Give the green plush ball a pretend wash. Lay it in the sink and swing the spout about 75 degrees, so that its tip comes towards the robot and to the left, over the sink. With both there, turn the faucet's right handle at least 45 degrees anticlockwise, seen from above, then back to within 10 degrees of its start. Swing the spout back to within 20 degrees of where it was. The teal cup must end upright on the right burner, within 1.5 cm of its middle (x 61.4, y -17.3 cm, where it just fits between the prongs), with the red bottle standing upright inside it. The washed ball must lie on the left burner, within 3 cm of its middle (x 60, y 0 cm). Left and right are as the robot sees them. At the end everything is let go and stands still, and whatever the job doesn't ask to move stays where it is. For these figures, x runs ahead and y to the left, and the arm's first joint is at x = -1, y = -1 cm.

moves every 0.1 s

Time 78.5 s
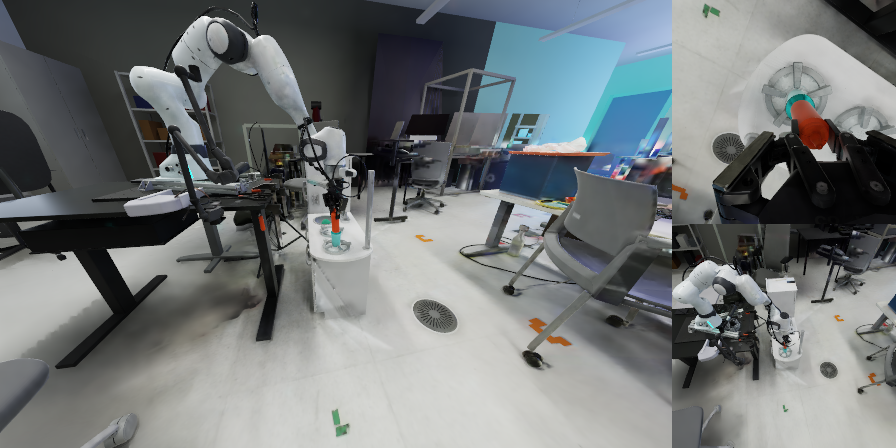C523 R497577447500600500436500576033e416429457

R500507499
R501509499
R501510499
R502509499
R502509499
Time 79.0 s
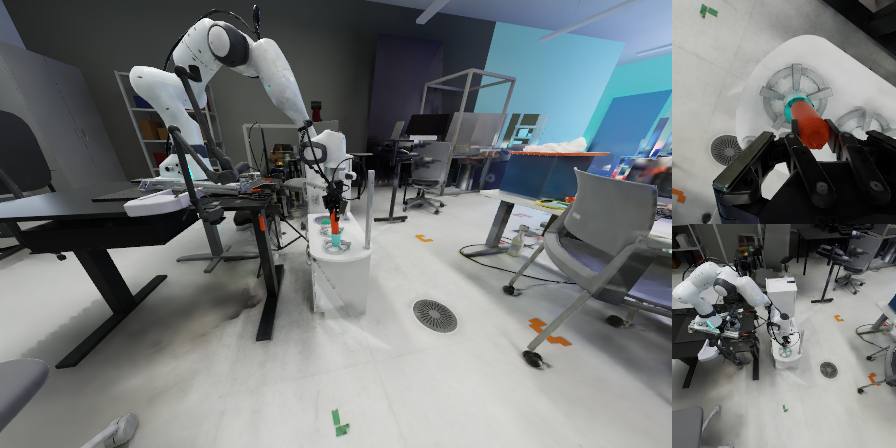C523 R497580447499600500436499576033e417431457

R503510499
R503509499
R503510499
R503510499
R503509499
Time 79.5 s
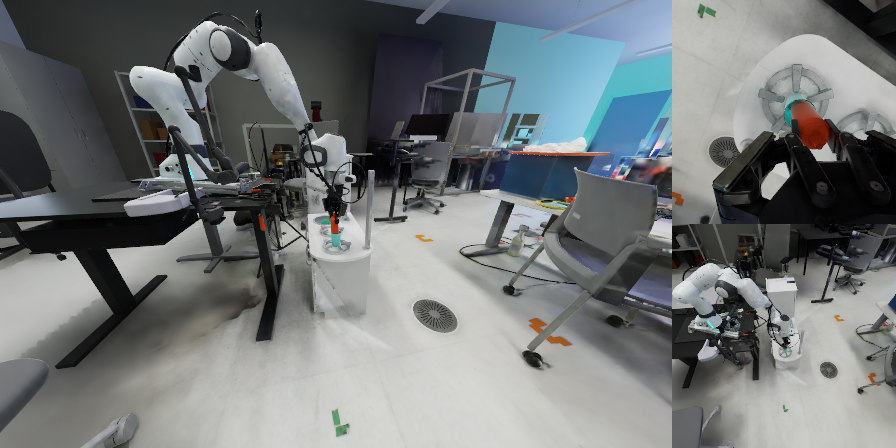C523 R496583447498600501436499577033e417434457

R503510499
R503510499
R504510499
R504510499
R504511498
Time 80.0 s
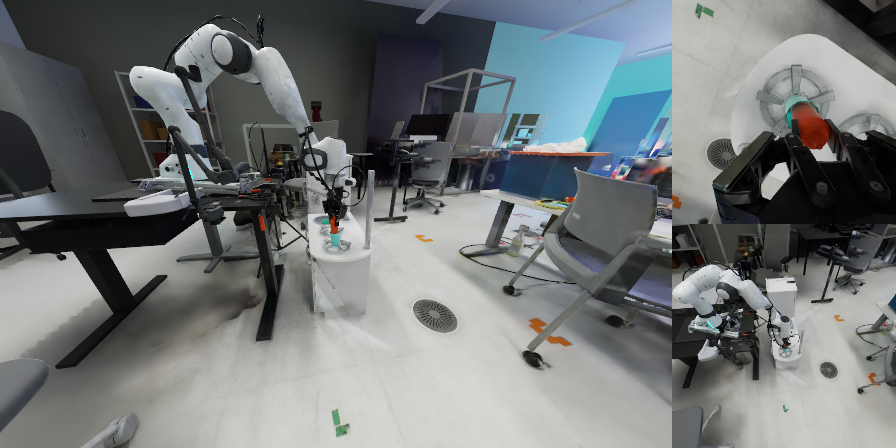C523 R496586447498600501436498577033e418436457

R504510498
R504510498
R505511498
R505510498
R505511498
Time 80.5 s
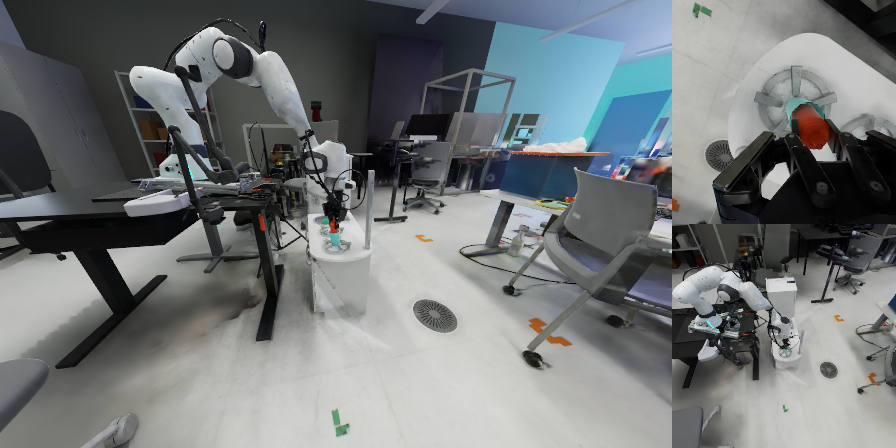C523 R496589447497600501436498577033e418439456

R505511498
R505510498
R504511498
R504512498
R503511499
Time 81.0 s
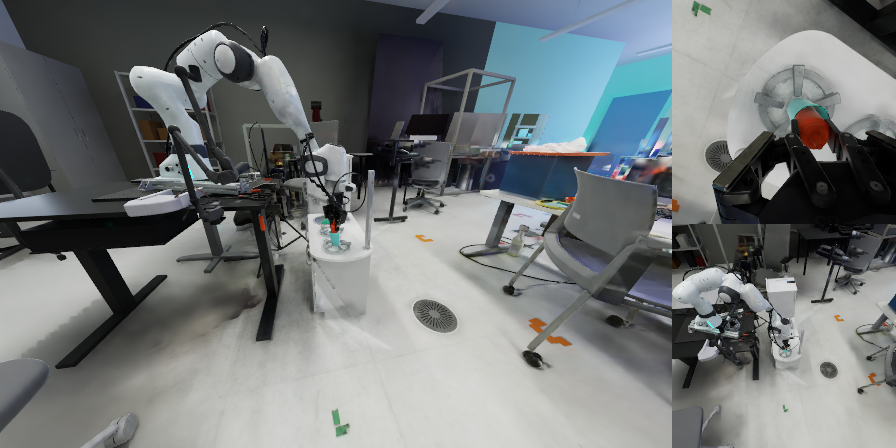C523 R497592447498600501436498577033e419441456

R503509499499499498528
R502506499499499498528
R502504499499499498528
R502503499499500498521
R503502499499500498512
